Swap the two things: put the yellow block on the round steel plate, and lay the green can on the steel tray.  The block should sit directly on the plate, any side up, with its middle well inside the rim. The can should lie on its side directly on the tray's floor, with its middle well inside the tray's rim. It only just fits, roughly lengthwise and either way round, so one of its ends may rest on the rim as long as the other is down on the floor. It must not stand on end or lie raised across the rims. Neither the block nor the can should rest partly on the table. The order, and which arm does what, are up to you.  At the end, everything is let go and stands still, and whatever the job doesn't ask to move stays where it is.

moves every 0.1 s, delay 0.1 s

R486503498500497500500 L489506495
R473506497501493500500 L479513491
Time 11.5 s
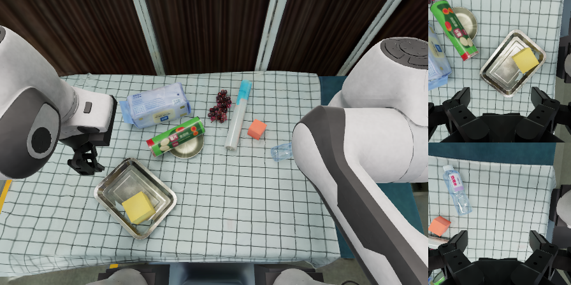C566 R554639299500600495501495400085e552550185 L429632303502600502499502400085e427552182

R448511494501490500500 L459525481
R427517490501488501500 L441536473
R413521487501488501500 L429544466501495499500
R408523485501489501500 L426547461502490498500
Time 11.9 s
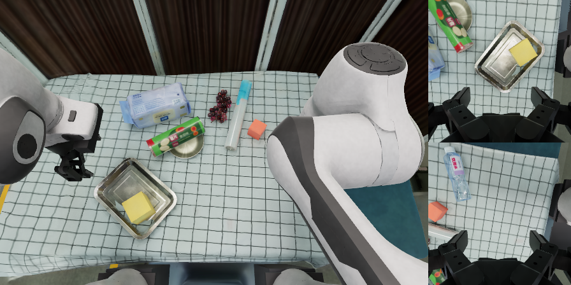C566 R540640298501600496511496401085e554550185 L418638299503600500500500400085e427552182

R408524486501489501500 L426547459503485496500
R409525487501490501500 L428546459503483496500
R409527489500490501500 L429546460503482496500
R408528490499490501500 L430546462502481496500
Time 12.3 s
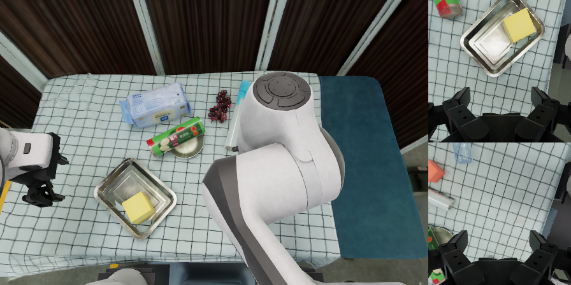C566 R513645293501600499523499403085e555550186 L396652288508600502516501401085e430553180

R407529491498489501500 L434545466501481496500
R405529493497489501500 L436545469499481496500
R404531493497489502500 L445541474498482496500
R403533492496490502500 L452537478496482495500
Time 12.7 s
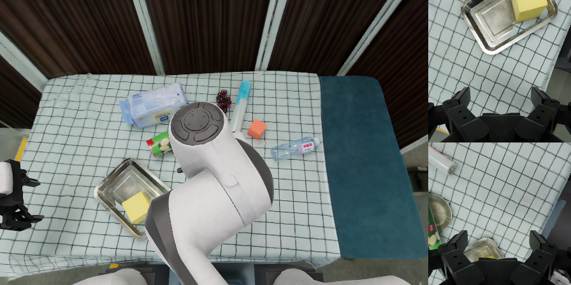C566 R488652288502600502535502406085e551546196 L377662278513599510537505407085e432552182

R403536492496490502500 L467526485495488497500
R405539492496490501500 L479516493496494499500
R408545494497489500500 L489509498497498500500
R410550494497489500500 L494505500
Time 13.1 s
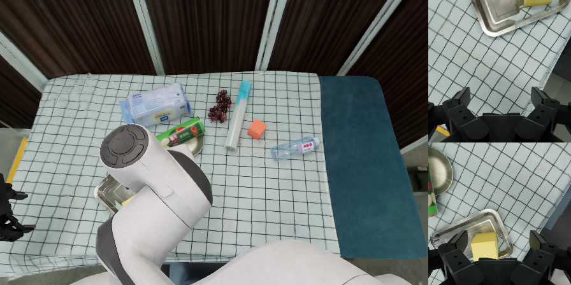C566 R461660284500600502545502411085e542544214 L369669273515598510548502413085e428548189

R419557495497489501500 L497504500
R428561495496490501500 L497504500
R447560497496493501500 L498504500
R464556499497496501500 L498504500
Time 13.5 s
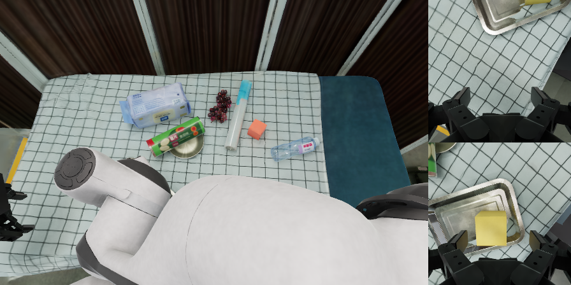C566 R440674281500600502555502416085e531548237 L368669273514598510549501413085e428548190

R479539503 L498503500
R489522504
R494509504
R495501504
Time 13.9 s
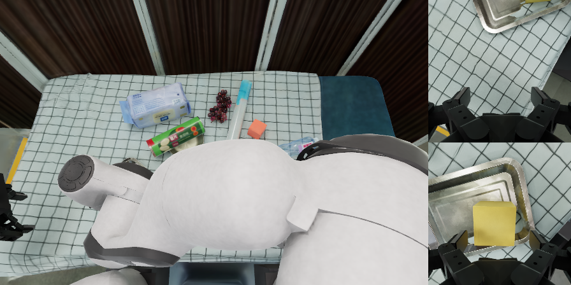C566 R434685280500600499556499417085e524554250 L367670273515599508549500413085e427547193

R496500503
R498501502
R499502501
R500503501 L501499500
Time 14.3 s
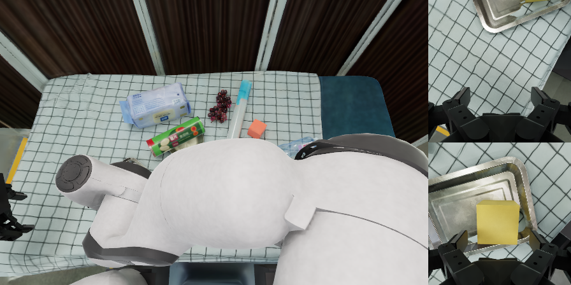C566 R433685281499600500557500418085e524554250 L367670273515599508549500413085e427547193

R500502501 L502499500
R500502501 L502499501
L502499500
L502499500
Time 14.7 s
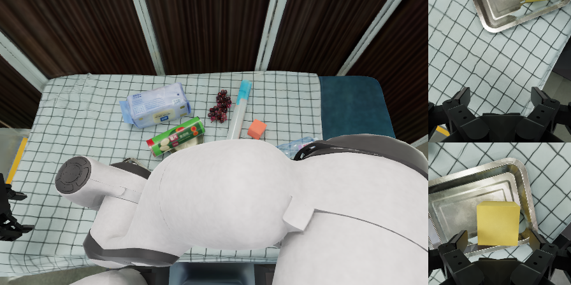C566 R433685281500600501557501418085e524554250 L367670273515599508549500413085e427547193

L502499500
L502499500
L502499500
L502499500
L502499500
L502499500
L502499500
L502499500
R500510501500501500500 L502499500
R500521501 L502499500
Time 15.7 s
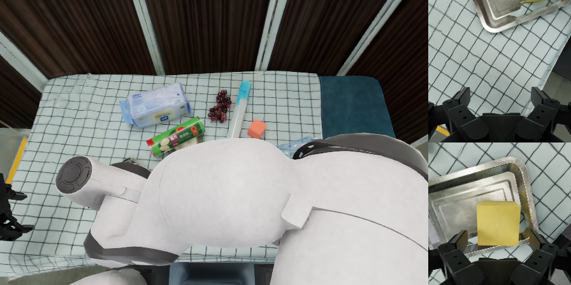C566 R433686281500600501557501418085e523555250 L367670273515599508549500413085e427547193

R500530501 L502499500
R500534499 L502499500
R500532498
R499525499
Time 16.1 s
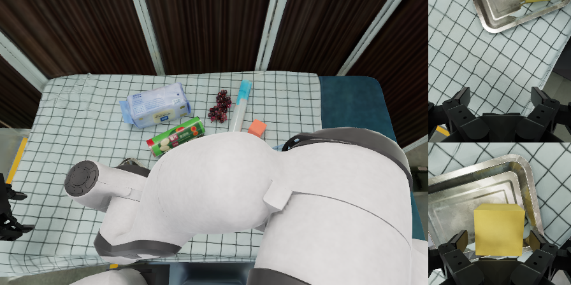C566 R433693281500600501556501417085e521557254 L367670273515599508549500413085e427547193

R498518500
R498512501
R498509502
R498508501
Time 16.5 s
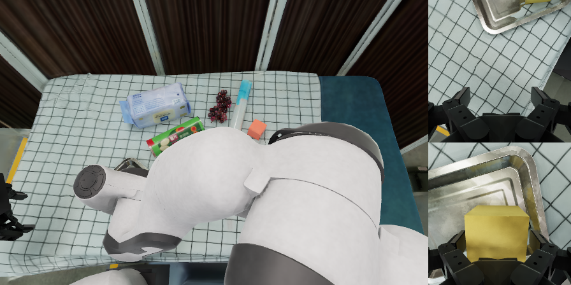C566 R433700281500600500556500417085e518561257 L368670273515598509548501413085e427547192

R499508501
R499509501
R499508501
R499505501
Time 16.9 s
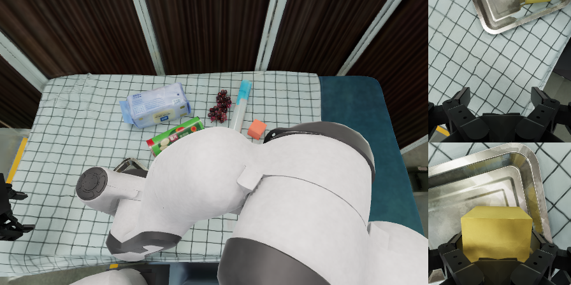C566 R433702281500600500556500417085e517562258 L368670273515598509548501413085e427547192

R499502502
R499500502
R499499502
R499499501
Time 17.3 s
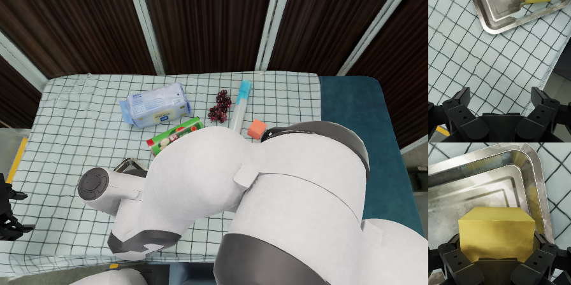C566 R433704281500600500556500417085e516563259 L368670273515598509549501413085e427547192

hold
hold
hold
hold
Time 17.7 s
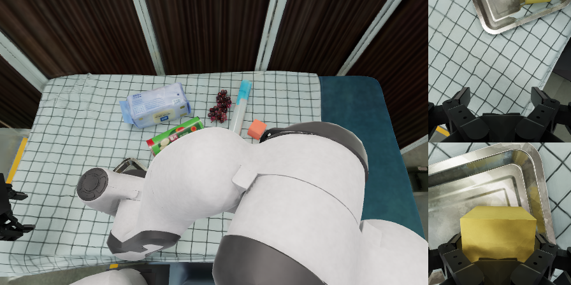C566 R433704281500600500556500417085e516563259 L368670273515598509549500413085e427547192

hold
R501499500500500500460
R501499500500500500460
R501499500500500500460
R501499500500500500460
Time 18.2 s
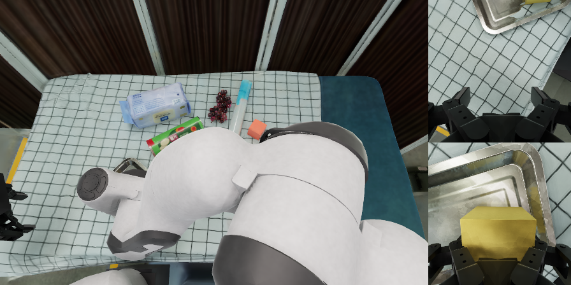C566 R433704281500600500556501417064e516563259 L368670273515598509549500413085e427547192

R501499500499500500460
R501499500499500500460
R501499500499500500460
hold
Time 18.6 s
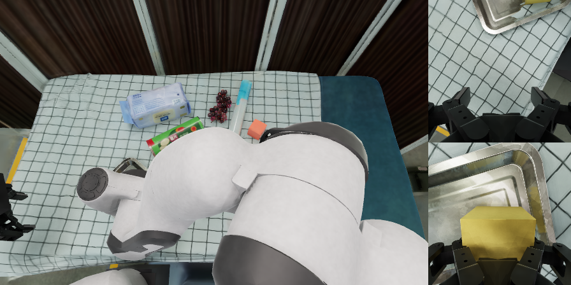C566 R433704281500600500556501417061e516563259 L368670273515598509549500413085e427547192

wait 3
R501488499
R500476499
R501454498 L509500507
R503435498 L519500515
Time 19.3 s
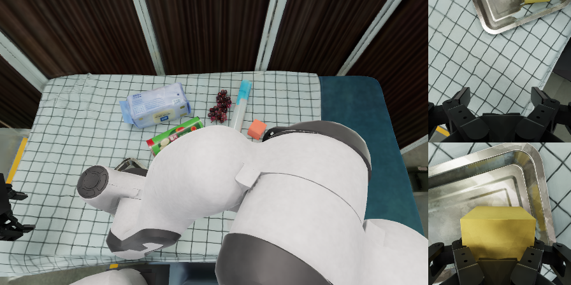C566 R432702282499600499555500417061e517562258 L368670273515598509549500413085e427547192

R519424498 L538500528
R534421496 L555500540
R560440494502499498490 L569500550
R581460492503500497490 L574500554
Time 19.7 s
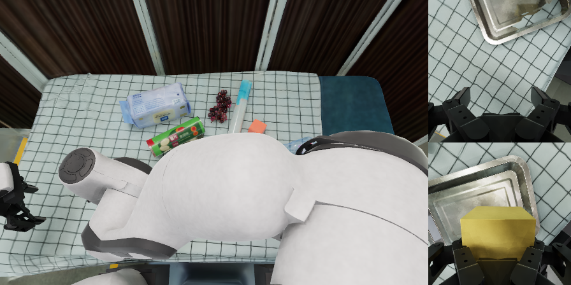C566 R434682282497600497555499417061e525553249 L376670280515599506549498413085e427547193

R595481490503500497490 L575500555
R600493489503500497490 L574501554
R599497490503500498490 L572503553
R595497492504500499490 L571506553
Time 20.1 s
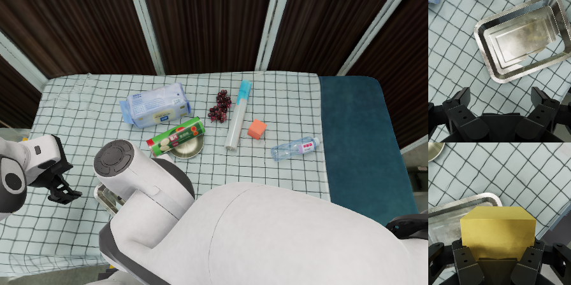C566 R457676281500600496556497417061e536545229 L398668296515599508549500413085e425546196

R586495494504500500490 L569508554
R578494494504500501490 L568509557
R562493494504500502490 L567509560
R550494492503500502490 L568510562
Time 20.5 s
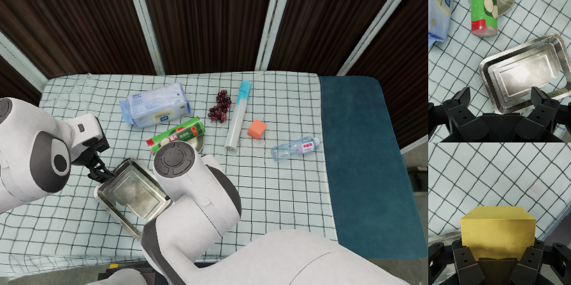C566 R482676282502600497555497417061e543544213 L418667310515598510549502413085e424544205

R530494492503500502490 L569511563
R514495492 L570512563
R504496493 L571515563
R499496493 L571517563
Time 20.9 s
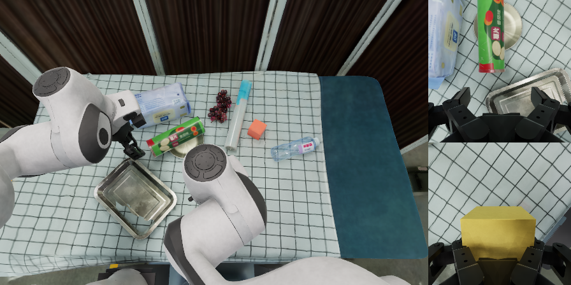C566 R493675281502600499555499416061e548544204 L438667326514599509548501412085e426543221

R498497494 L562531555
R499497495 L553543548
R500497496 L536551534
R501498497 L522553524
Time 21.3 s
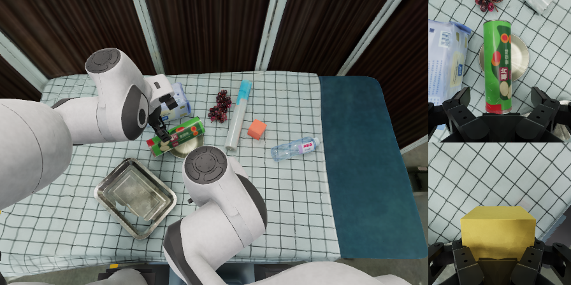C566 R492675280501600499555499417061e548544203 L454672339514599509548501412085e431545238

R501498499 L512539516
L508524511
L507511509
L508503508
